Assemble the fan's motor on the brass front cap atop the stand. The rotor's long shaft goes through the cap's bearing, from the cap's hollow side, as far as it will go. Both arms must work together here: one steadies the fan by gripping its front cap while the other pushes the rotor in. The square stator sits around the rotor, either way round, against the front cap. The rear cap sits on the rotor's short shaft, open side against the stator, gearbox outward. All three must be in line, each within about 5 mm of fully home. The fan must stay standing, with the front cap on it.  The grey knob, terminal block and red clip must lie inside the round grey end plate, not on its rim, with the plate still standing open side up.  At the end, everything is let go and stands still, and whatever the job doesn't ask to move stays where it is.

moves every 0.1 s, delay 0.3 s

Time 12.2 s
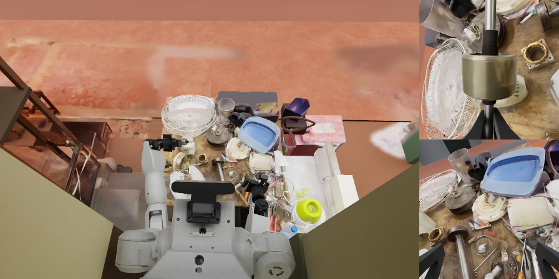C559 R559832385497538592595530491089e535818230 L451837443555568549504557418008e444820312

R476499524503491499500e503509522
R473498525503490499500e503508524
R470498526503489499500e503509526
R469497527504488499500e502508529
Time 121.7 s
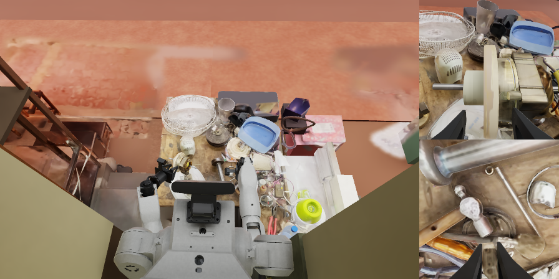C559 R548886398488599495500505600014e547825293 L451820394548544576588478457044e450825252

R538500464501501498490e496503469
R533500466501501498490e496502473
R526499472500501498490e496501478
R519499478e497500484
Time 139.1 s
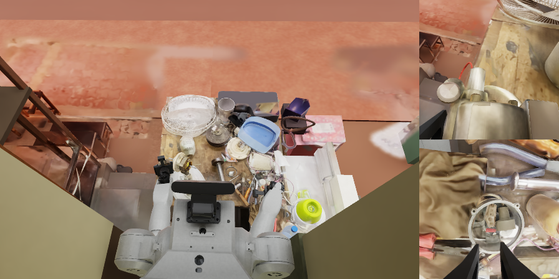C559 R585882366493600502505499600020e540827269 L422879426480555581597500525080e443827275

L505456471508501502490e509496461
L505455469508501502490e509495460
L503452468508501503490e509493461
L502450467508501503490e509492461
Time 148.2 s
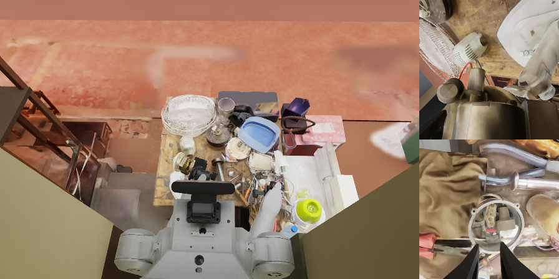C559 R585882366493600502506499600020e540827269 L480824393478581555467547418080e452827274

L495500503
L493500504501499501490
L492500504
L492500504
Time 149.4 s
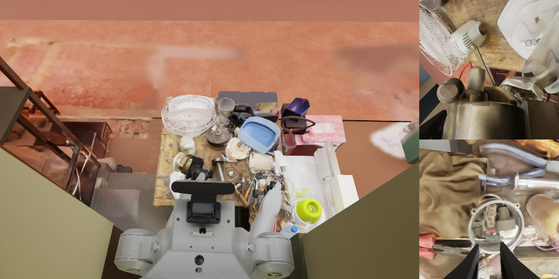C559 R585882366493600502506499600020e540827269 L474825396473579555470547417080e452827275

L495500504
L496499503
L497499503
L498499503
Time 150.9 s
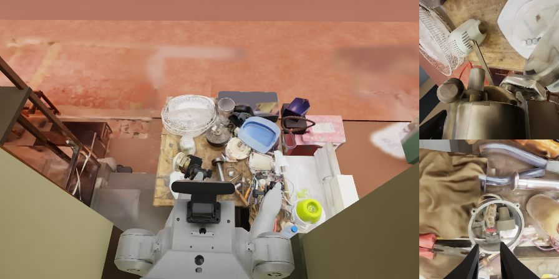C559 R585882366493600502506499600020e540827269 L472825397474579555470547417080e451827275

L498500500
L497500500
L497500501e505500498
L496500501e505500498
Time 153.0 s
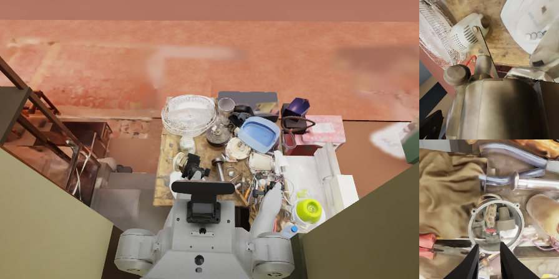C559 R585882366493600502506499600020e540827269 L470824399473578556469548418089e452827275

L502486490
L503472483
Re500500500 L502480488e497500501
L502475485
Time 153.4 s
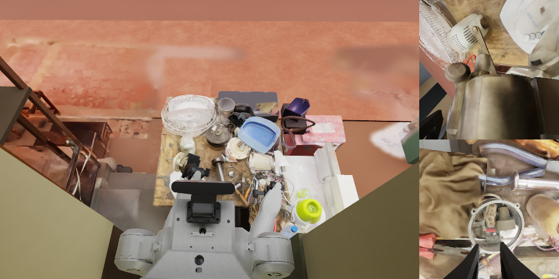C559 R585882366493600502506499600020e540827269 L470822397473579556469548418089e452827275

L500485490
L500491496
hold
hold
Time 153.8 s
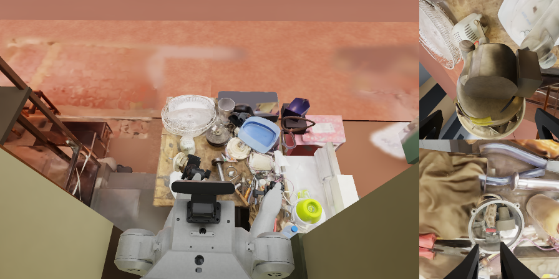C559 R585882366493600502506499600020e540827269 L471813390474579555469548418089e452827275

hold
hold
hold
hold
hold
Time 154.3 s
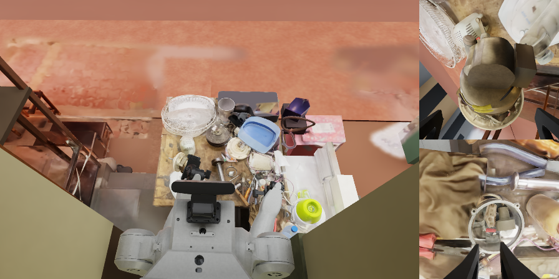C559 R585882366493600502506499600020e540827269 L471812390474579556469548418089e452827275

hold
hold
hold
hold
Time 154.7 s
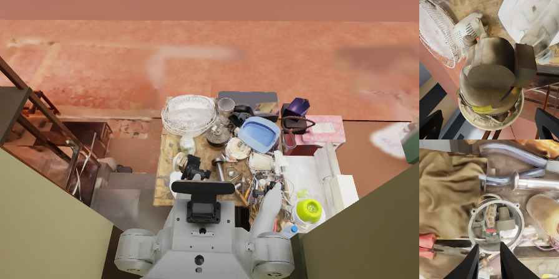C559 R585882366493600502506499600020e540827269 L471812390474579556469548418089e452827275

hold
hold
hold
hold
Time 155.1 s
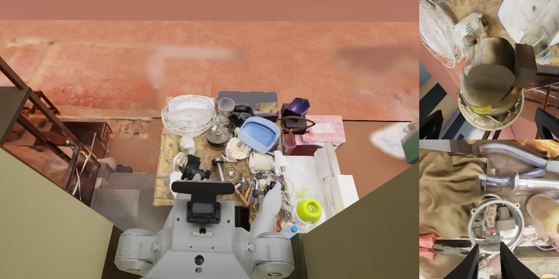C559 R585882366493600502506499600020e540827269 L471812390474579556469548418089e452827275

hold
hold
hold
hold
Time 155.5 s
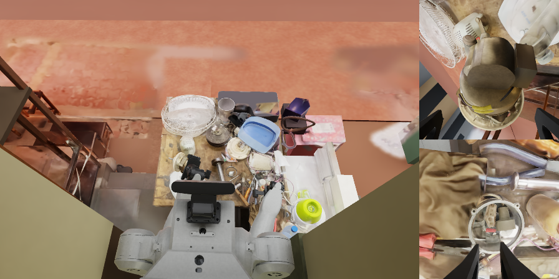C559 R585882366493600502506499600020e540827269 L471812391474579556469548418089e452827275

done
